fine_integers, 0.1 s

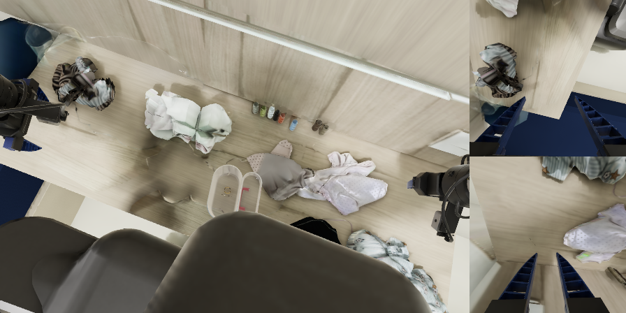R 426 -377 73, 12 5 -99, -23 97 2, 38. L 203 561 168, 0 0 -100, -96 -28 1, 101. Camera 120 20 906, 24 9 -97, 36 -93 0
42574,-37684,7302,-3484,29994,517,3825,20265,56063,16769,25066,-18865,-43,10120

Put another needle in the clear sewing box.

43031,-38846,6548,-4364,29811,454,3167,20256,56063,16765,25072,-18868,-60,10177
